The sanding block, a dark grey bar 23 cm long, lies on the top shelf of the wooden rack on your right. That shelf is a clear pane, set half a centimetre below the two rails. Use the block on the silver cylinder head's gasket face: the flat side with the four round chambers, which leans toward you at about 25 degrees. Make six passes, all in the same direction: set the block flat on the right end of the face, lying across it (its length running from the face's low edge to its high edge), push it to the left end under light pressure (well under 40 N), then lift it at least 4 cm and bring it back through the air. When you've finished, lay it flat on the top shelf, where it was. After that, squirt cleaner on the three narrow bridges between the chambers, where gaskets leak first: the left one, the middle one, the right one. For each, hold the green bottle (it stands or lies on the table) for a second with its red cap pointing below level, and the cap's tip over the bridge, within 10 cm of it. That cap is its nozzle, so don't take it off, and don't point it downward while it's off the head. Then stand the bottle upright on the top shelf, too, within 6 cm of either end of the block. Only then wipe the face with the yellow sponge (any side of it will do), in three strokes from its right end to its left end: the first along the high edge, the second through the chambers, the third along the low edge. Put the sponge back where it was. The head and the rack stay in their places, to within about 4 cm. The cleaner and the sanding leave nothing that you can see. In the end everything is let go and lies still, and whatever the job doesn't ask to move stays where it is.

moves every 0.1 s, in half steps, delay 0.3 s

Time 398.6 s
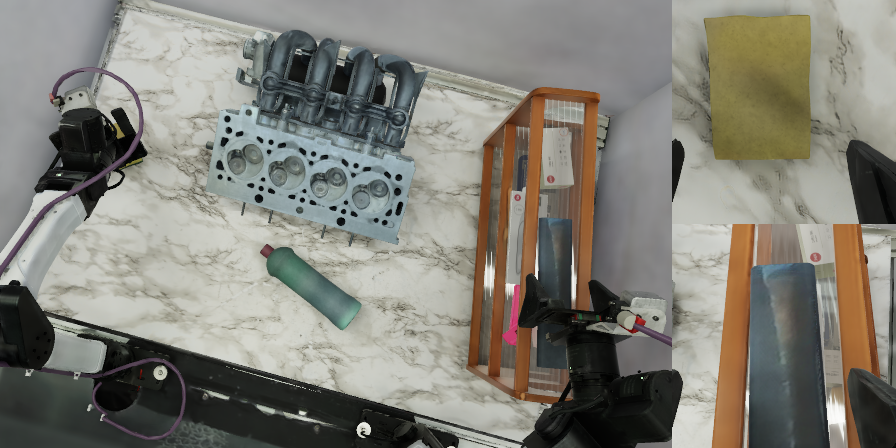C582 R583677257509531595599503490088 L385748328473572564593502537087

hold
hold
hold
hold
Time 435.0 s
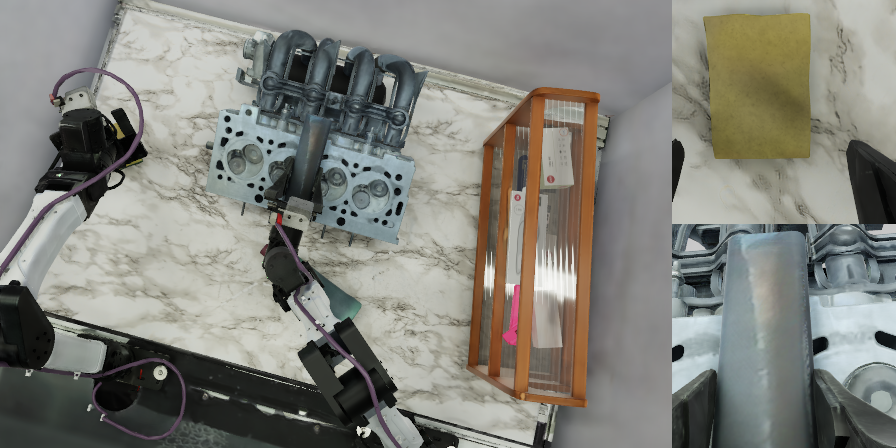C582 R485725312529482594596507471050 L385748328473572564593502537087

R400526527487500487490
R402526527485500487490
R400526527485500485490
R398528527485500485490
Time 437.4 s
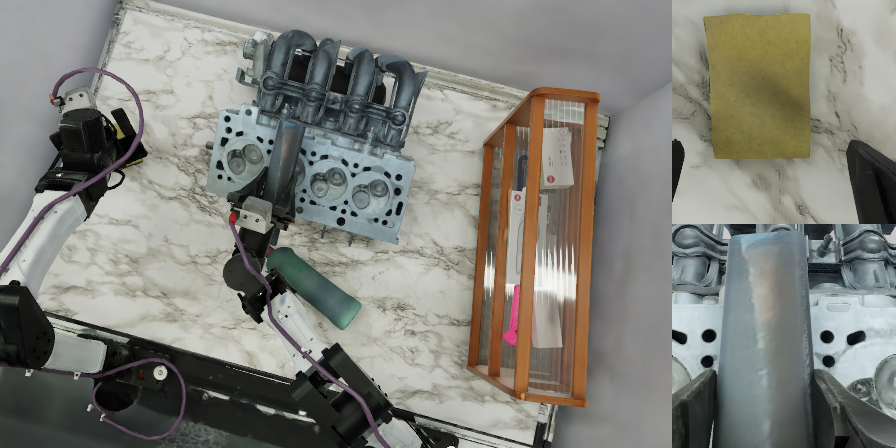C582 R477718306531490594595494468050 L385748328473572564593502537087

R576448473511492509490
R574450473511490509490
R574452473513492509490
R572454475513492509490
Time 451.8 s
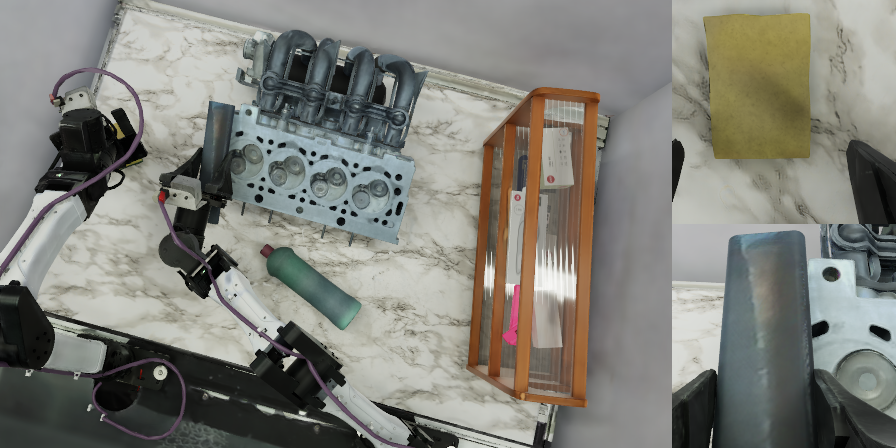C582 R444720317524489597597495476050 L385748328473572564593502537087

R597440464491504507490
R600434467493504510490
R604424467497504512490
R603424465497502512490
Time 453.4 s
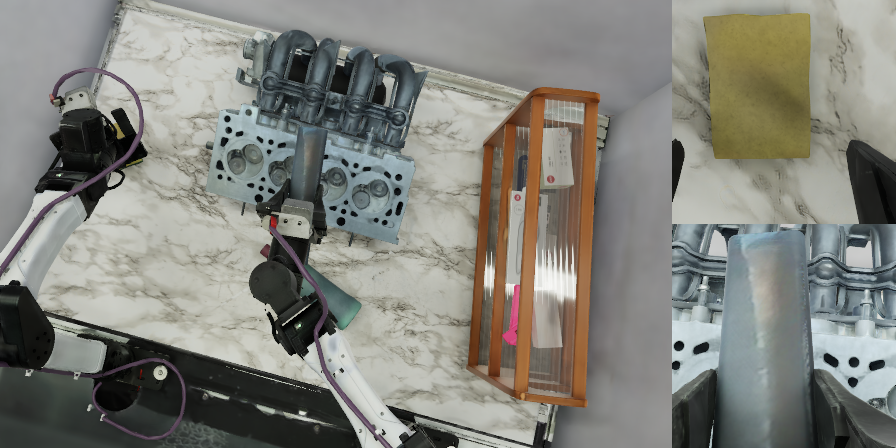C582 R488700298519506598598496482050 L385748328473572564593502537087

R593470460496504504490
R595472460494504504490
R595474460494504504490
R591478460494502504490
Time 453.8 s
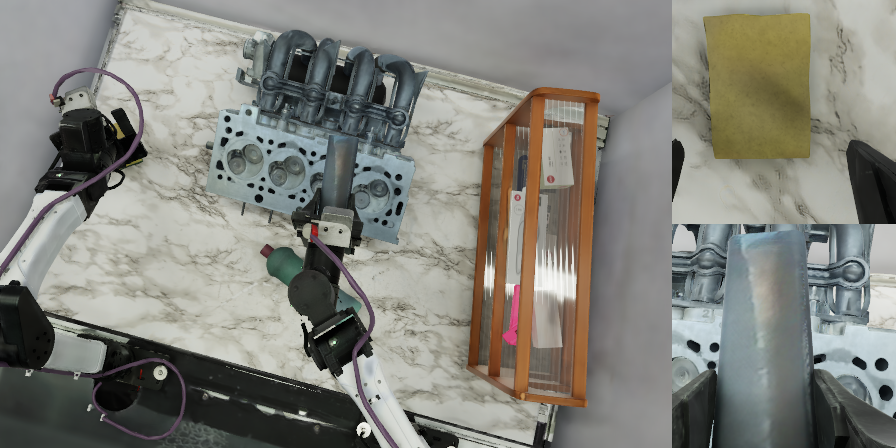C582 R502696293517511598599497483050 L385748328473572564593502537087

R593478458494502504490
R591476458496502504490
R585478460496502502490
R587478460496502502490
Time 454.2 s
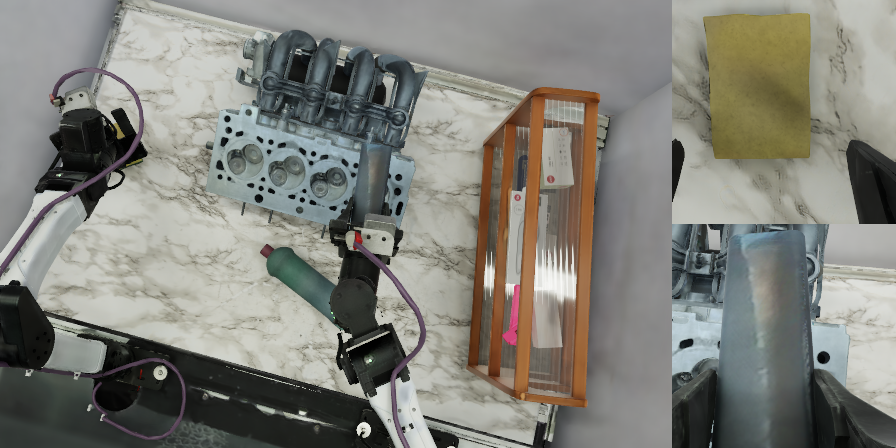C582 R515692288517515598599497484050 L385748328473572564593502537087

R587478460496500502490
R583480462496500500490
R583476460496500500490
R581470459496498498490
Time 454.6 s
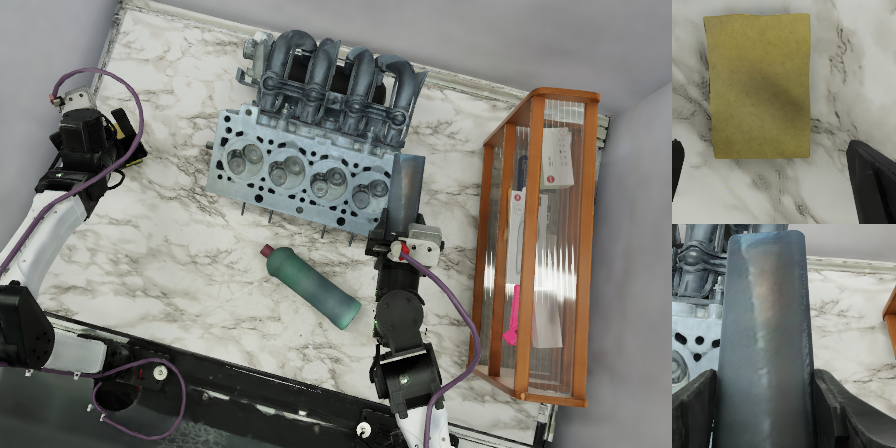C582 R528689283516518597599499484050 L385748328473572564593502537087

R577466463
R581454463500498498490
R579440463504496498490
R572428467508496497490
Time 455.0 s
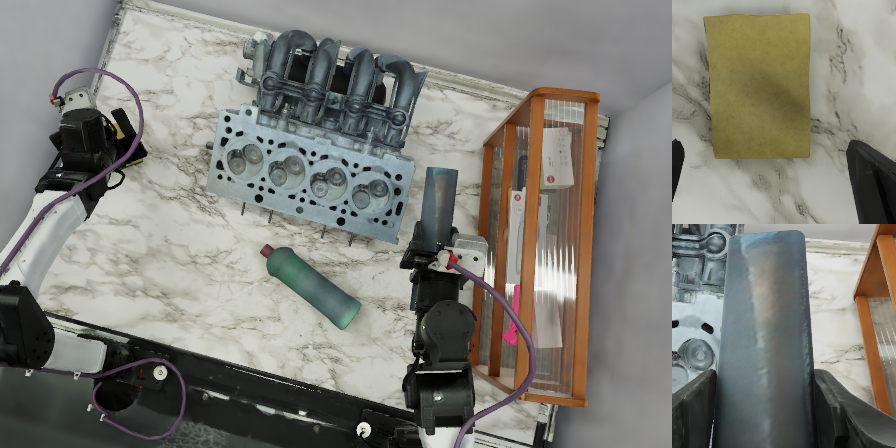C582 R542690278516525596599500484050 L385748328473572564593502537087

R575422465512496495490
R573422465511494493490
R568428467511494493490
R573430465509494493490
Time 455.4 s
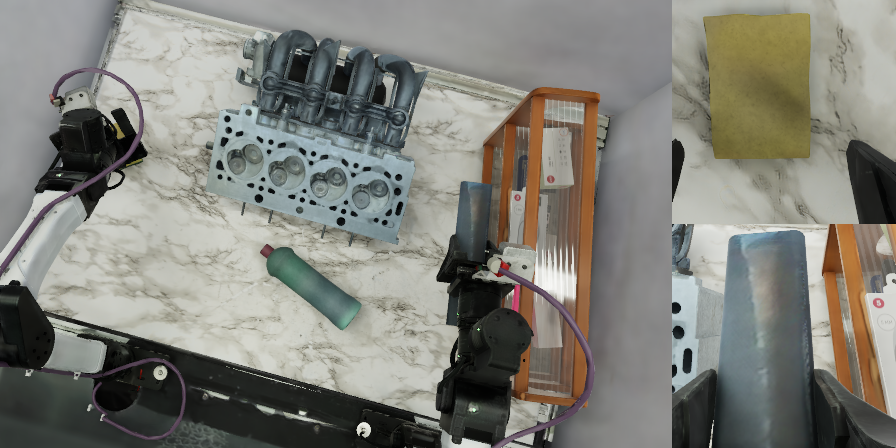C582 R555690273516531594599502483050 L385748328473572564593502537087

R572438469507494492490
R570450471505494492490
R574460473503494492490
R570470473500492494490
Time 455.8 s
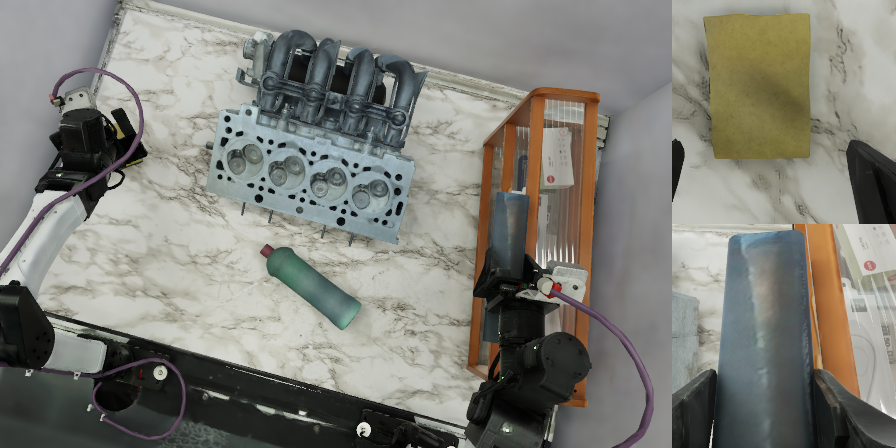C582 R567684267515529594599503483050 L385748328473572564593502537087

R566470474500492494490
R549470481503492492490
R527486488503492492490
R513498493503492492490
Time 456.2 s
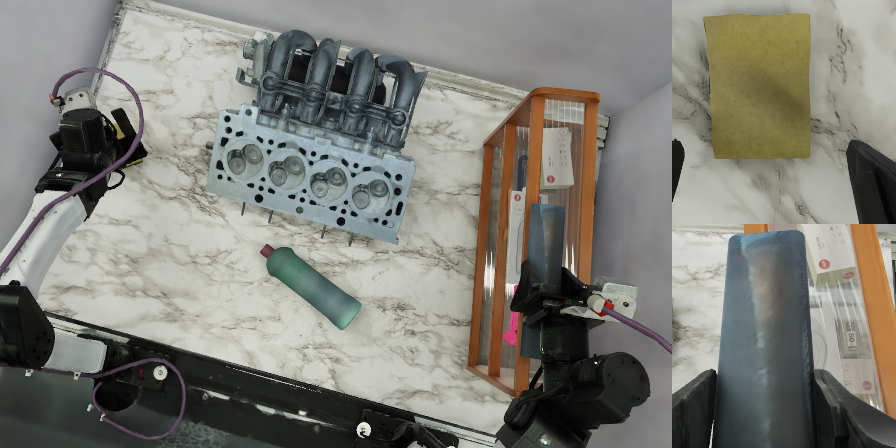C582 R580681262515530594599503483050 L385748328473572564593502537087

R510506495502494494490
R514514495502498494490
R518520495
R518522497
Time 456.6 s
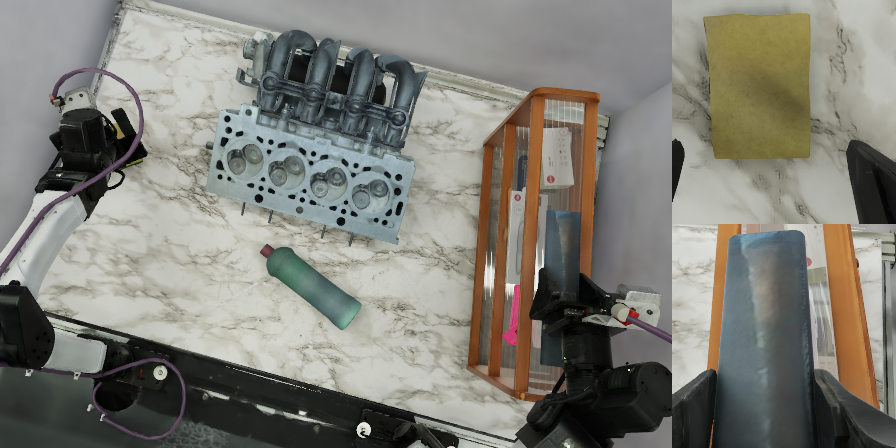C582 R584681260512530595599502486050 L385748328473572564593502537087

R518514497502502494490
R520508497505502492490
R520508497505502490490
R518506499505502490490
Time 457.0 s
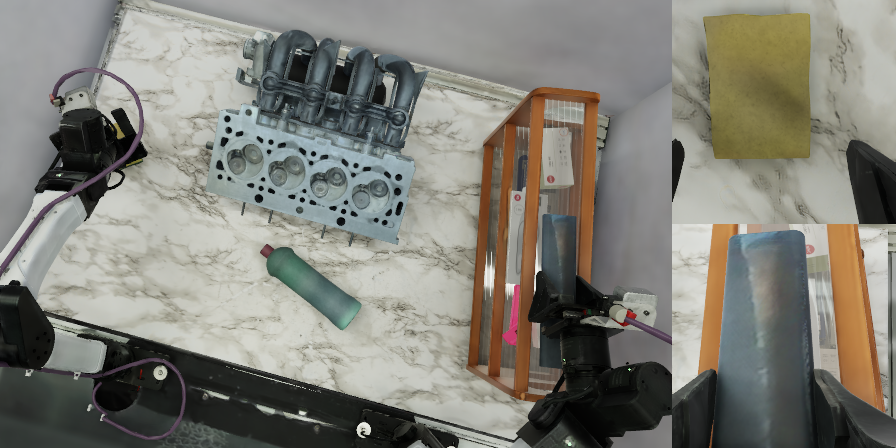C582 R585685259511532594599504487050 L385748328473572564593502537087

R516500499505502490490
R512492501505502492490
R512490501505502492490
R512490499505502492490
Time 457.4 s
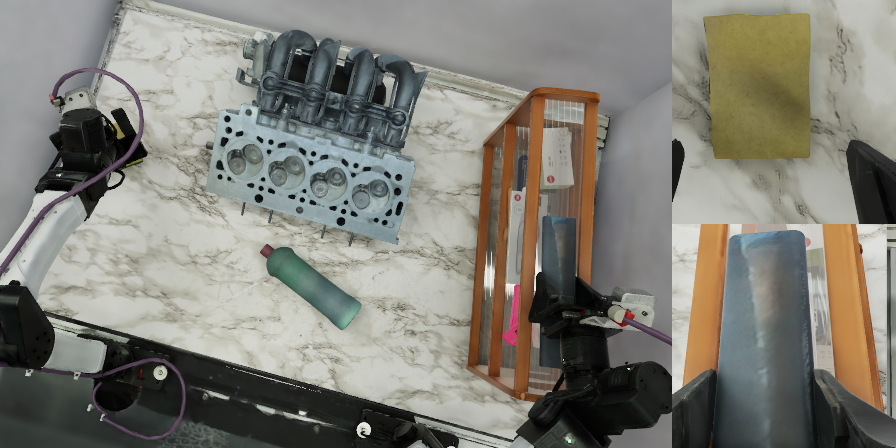C582 R586687259511532594599504487050 L385748328473572564593502537087

R512490499505502492490
R512492499505502492490
R508494501502500494490
hold
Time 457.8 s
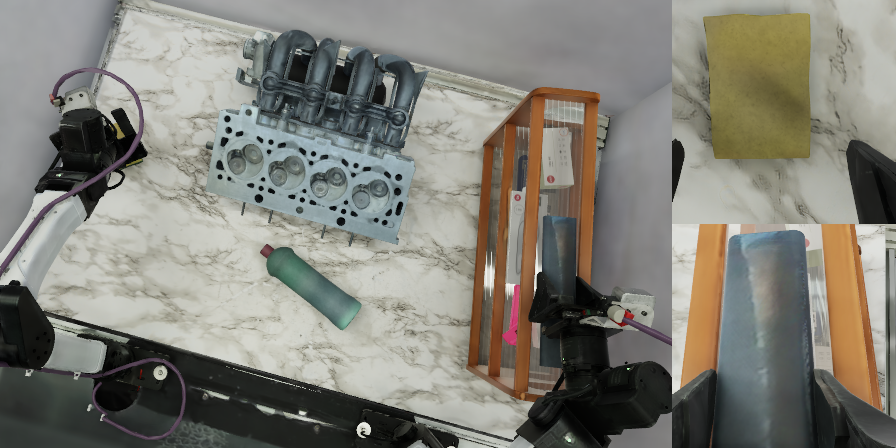C582 R586687259511531594599503487050 L385748328473572564593502537087

hold
hold
hold
R498508498
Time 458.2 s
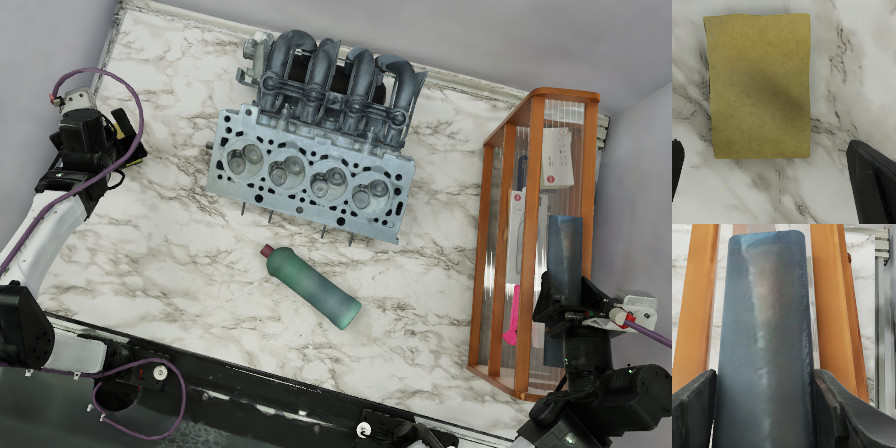C582 R587686259512530595599500487050 L385748328473572564593502537087

R498518496
R496526494
R495528492
R494516494
R496516494
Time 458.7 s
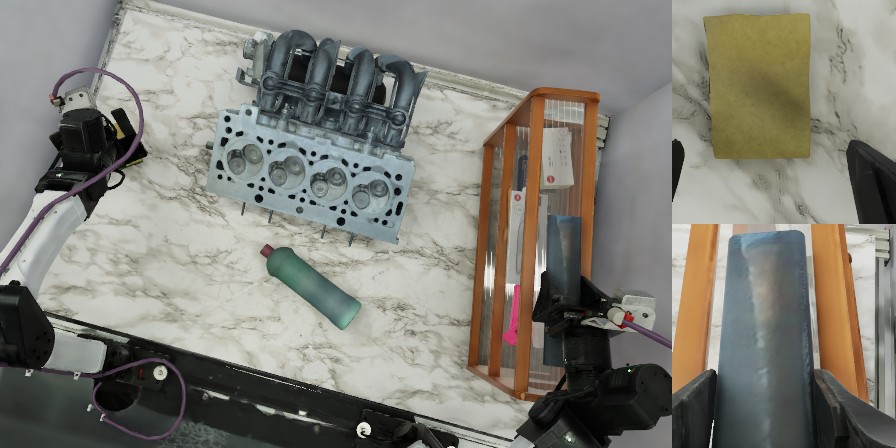C582 R587688259512529595599500487050 L385748328473572564593502537087

R496514494498502504523
R496514494496502504523
R496514494496502504521
R497528492491502509500
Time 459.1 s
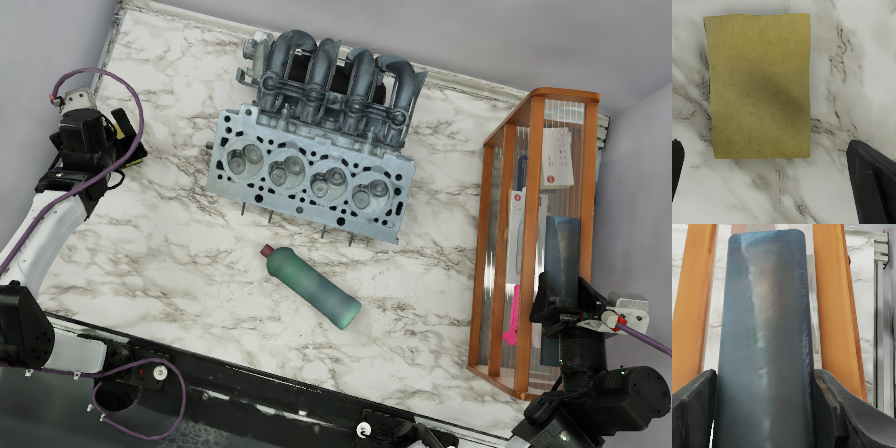C582 R587689259512528595599499488050 L385748328473572564593502537087

R498536494489504513500
R498538494489504513500
R498536494489502513500
R498532496491502511500
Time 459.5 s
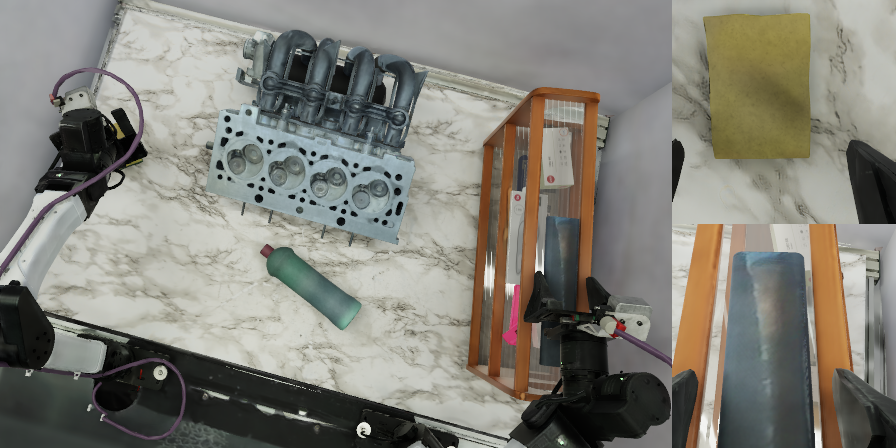C582 R587686258513524596599495488071 L385748328473572564593502537087

R500522498493502508500
R502486500496502506500
R504452500
R498424502494498502500
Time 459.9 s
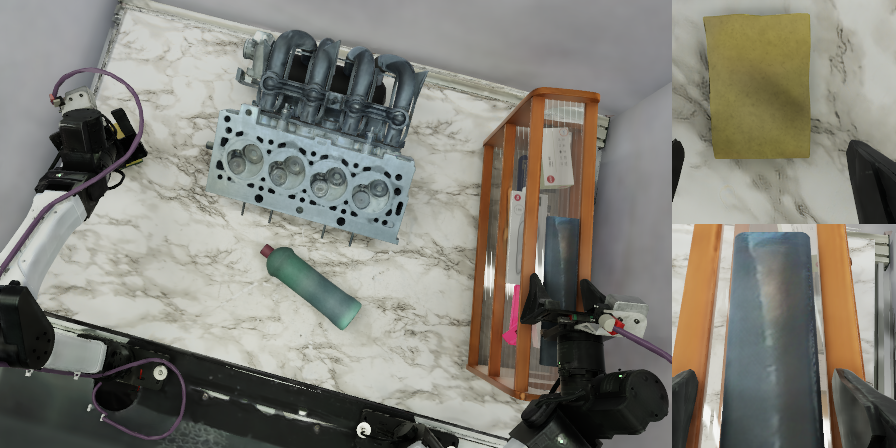C582 R586689258512527595599499488071 L385748328473572564593502537087

R490400501492494495500
R462408499489488489516
R434434500483484487516
R410476498477480488511
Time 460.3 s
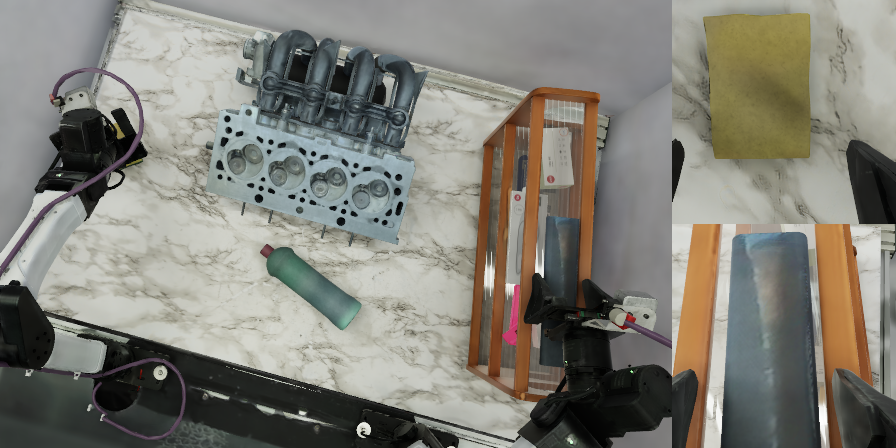C582 R587685258511531594599502488071 L385748328473572564593502537087

R402500499473478488500
R408512494473480486500
R412510490477482484500
R417508488479482481500
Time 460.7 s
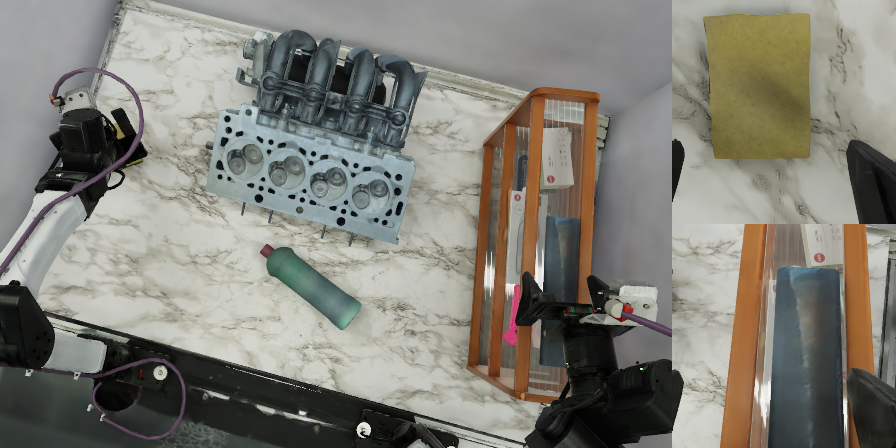C582 R579677259505538592600497495087 L385748328473572564593502537087

R419504488483482479500
R421506489483482479500
R424512491483482479500
R428522491483482481500
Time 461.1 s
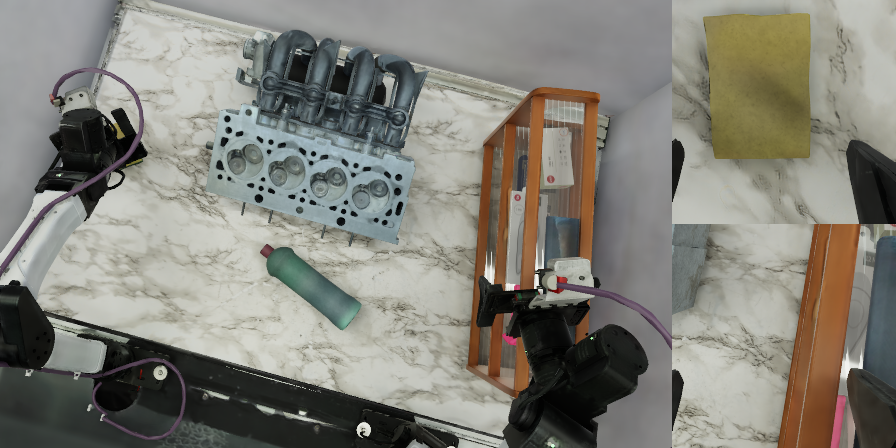C582 R566683259497551586600496506087 L385748328473572564593502537087

R430528491483484483500
R433534489483484483500
R433540489481484485500
R434540492481484485500
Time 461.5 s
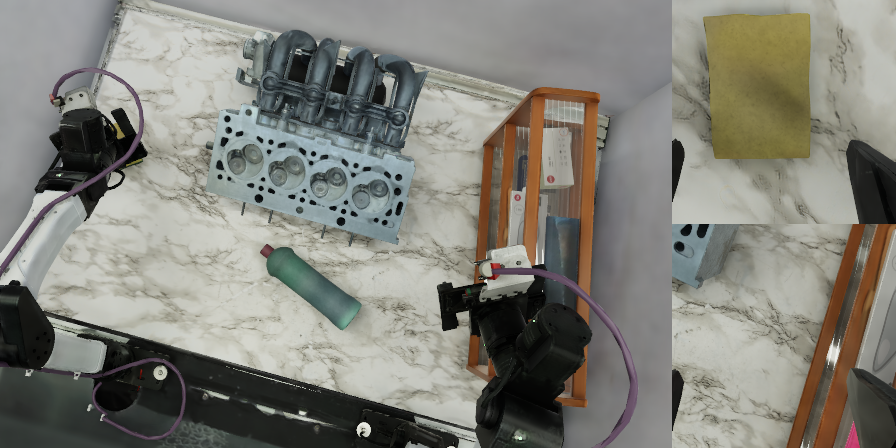C582 R551688259491562578597489520087 L385748328473572564593502537087

R434542494481486485500
R436548496479486487500
R438554498477486488500
R440558498477488488500
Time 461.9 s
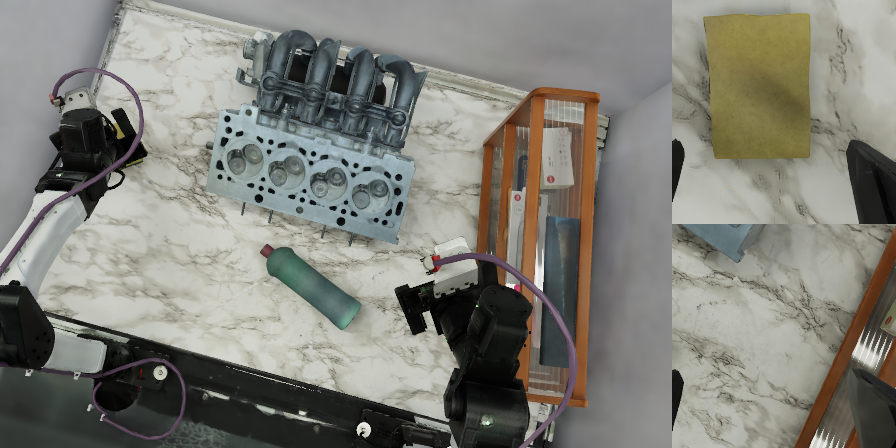C582 R539695258486571569593486533087 L385748328473572564593502537087

R438556498479488489500
R436556498479486489500
R436554500479486489500
R438556500479486489500
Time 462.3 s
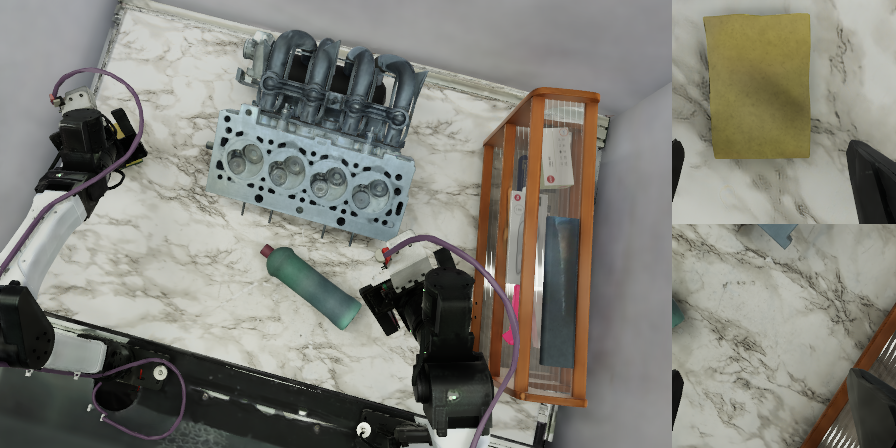C582 R528704257484580558588485545087 L385748328473572564593502537087

R438558498479486489500
R438558496479486489500
R438558496479486489500
R436560496479486489500
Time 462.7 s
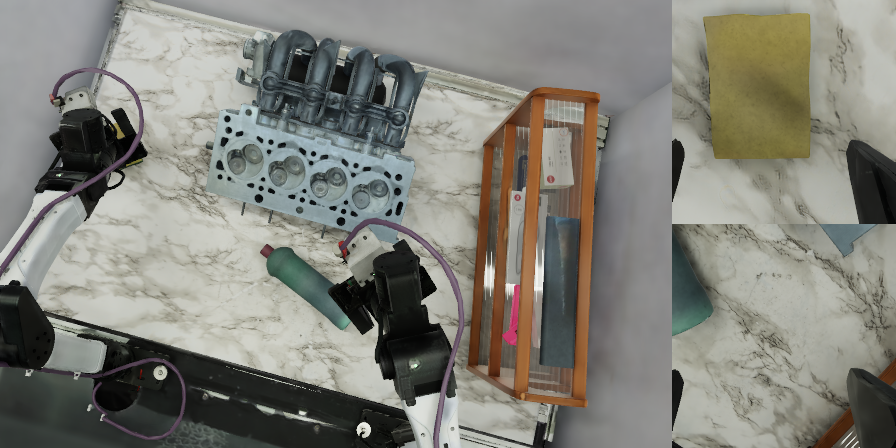C582 R518713257483587546582487555087 L385748328473572564593502537087

R436558496479486489500
R436556496479484491500
R436552498481484491500
R440542502484486493500
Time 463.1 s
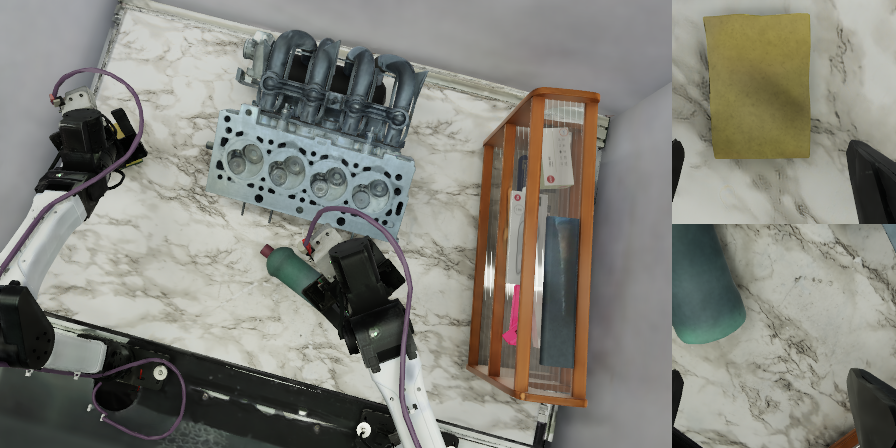C582 R509722256484593534577489563087 L385748328473572564593502537087

R443528506488488495500
R449516511492490497500
R463500512498494498500
R465498508498494500500
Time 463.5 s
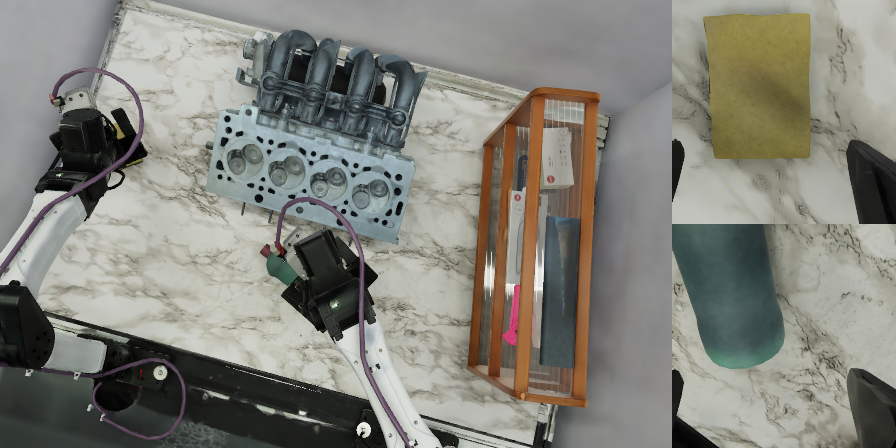C582 R500736254488598517569496572087 L385748328473572564593502537087

R470496506498494500500
R470498506498494500500
R470500506498494500500
R472498504498494500500
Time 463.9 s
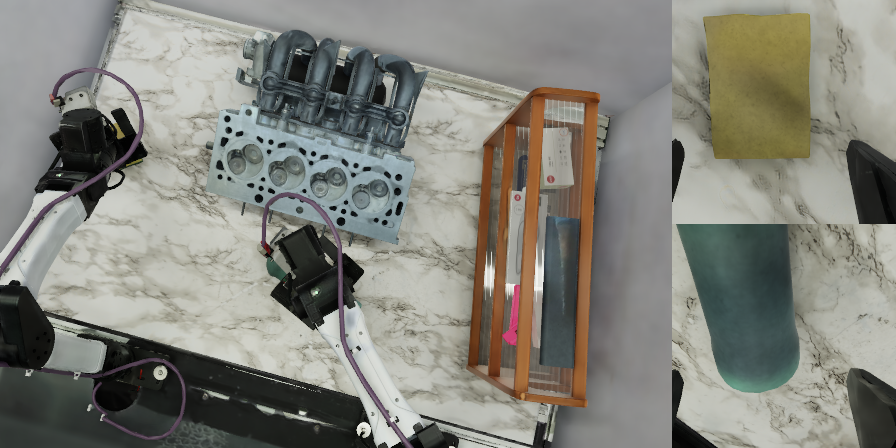C582 R495740254490599512566497575087 L385748328473572564593502537087

R472494506
R472494506500494502500
R472494506500494502500
R474490506
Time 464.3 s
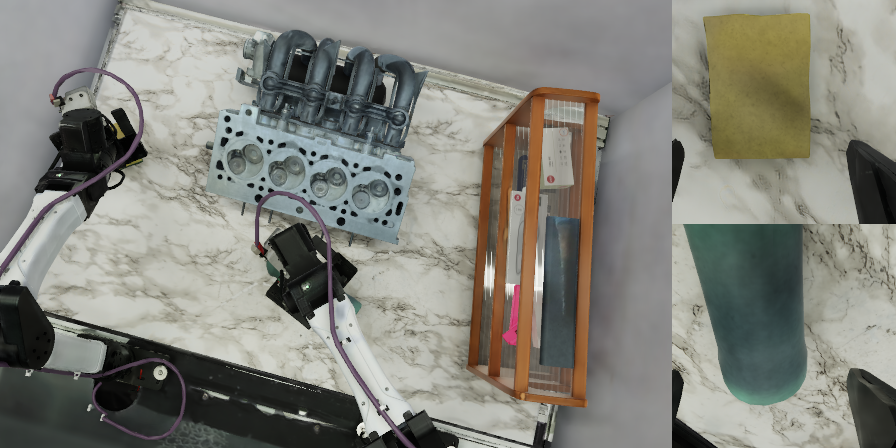C582 R493743254491599509564499577087 L385748328473572564593502537087

R478488504
R482484505
R484482505
R484482505
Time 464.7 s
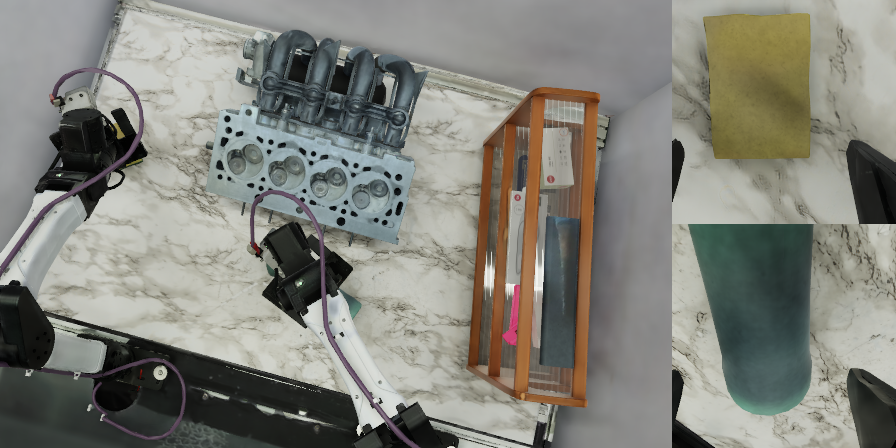C582 R492744254492599507563499578087 L385748328473572564593502537087

R484482505
R484484505
R490492501
hold
hold
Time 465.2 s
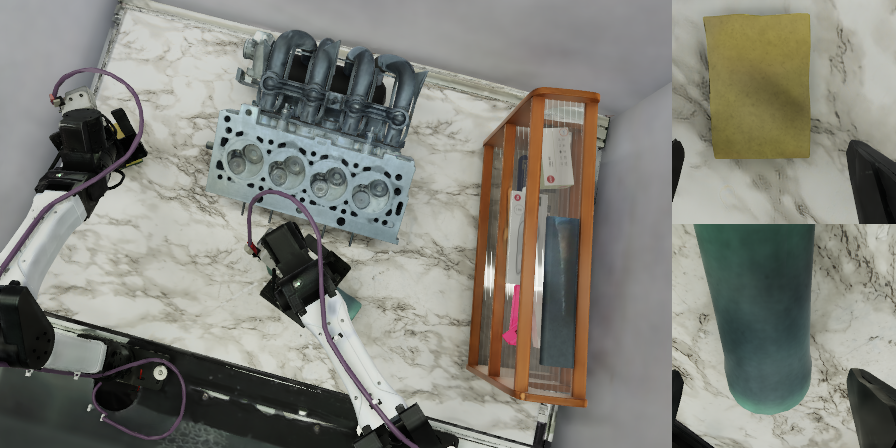C582 R490743254491599508562499578087 L385748328473572564593502537087

hold
hold
hold
hold
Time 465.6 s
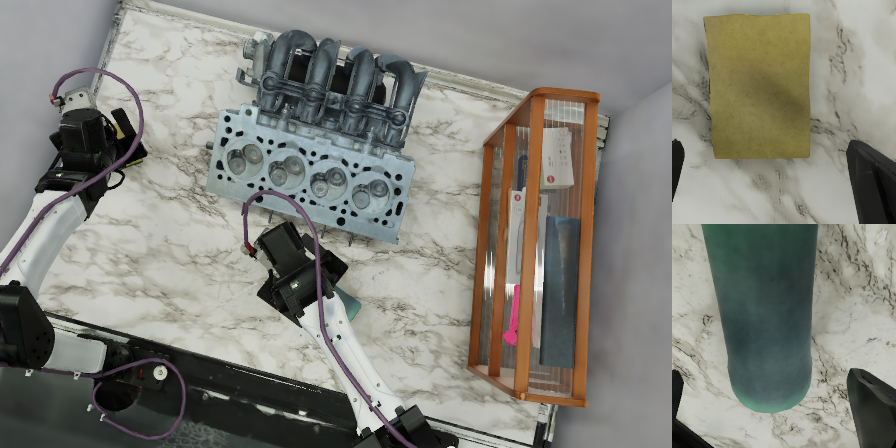C582 R489742255491599509562499579087 L385748328473572564593502537087

hold
R498522502
R496546506
R492568505500498500500
R492580505
R492566503
R489552507
R489544509
R494544506
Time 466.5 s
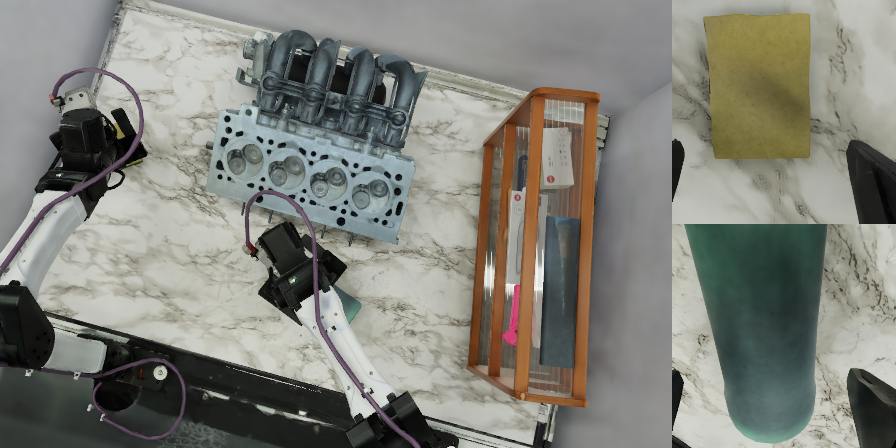C582 R489750255492599507562500579087 L385748328473572564593502537087

R496544502
R498538500
R496532500
R496532500
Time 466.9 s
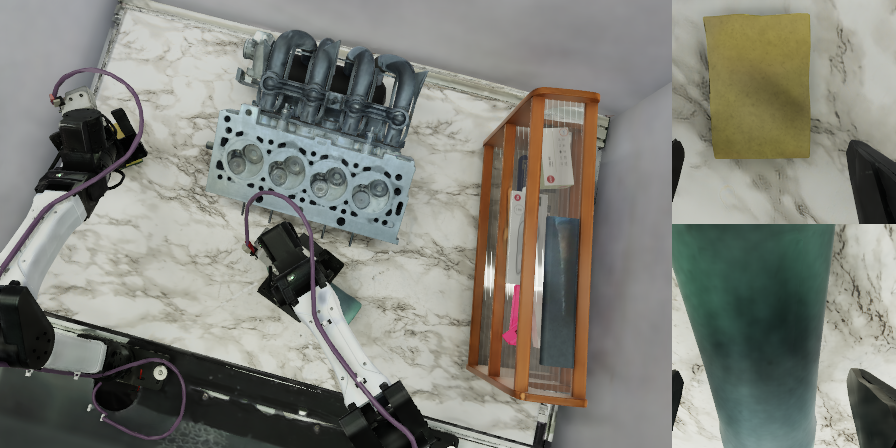C582 R488755256491599508561499579087 L385748328473572564593502537087

R498534498
R500530496
R500526494
R500522494
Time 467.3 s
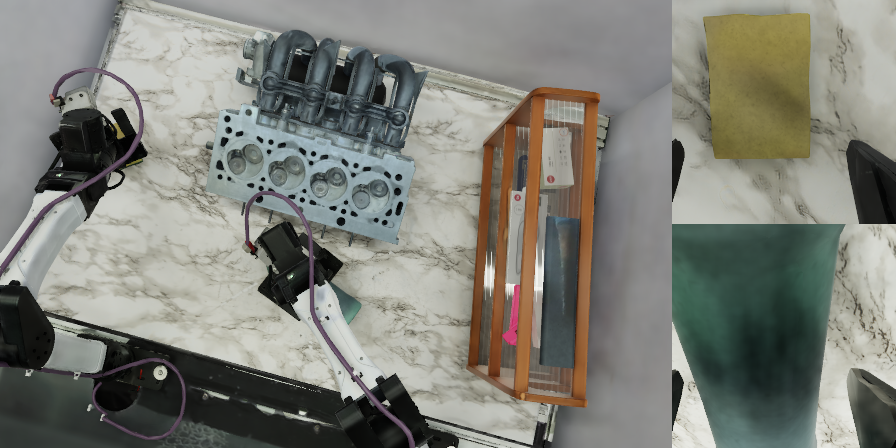C582 R487758257491599508561499579087 L385748328473572564593502537087

R500520494
R500518494
R503518492498498500460
R503516492498498500460
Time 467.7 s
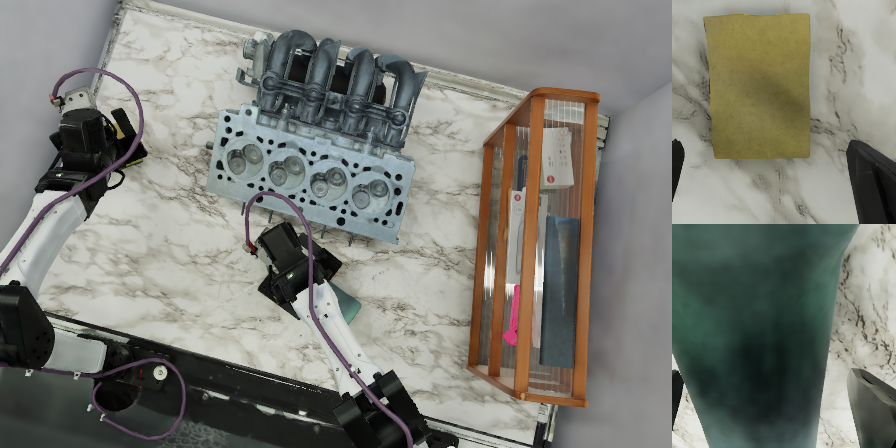C582 R487760257491599509561499579087 L385748328473572564593502537087

R503514492498498500464
R502512494498498498471
R504510494500498498471
R504510494498498498471
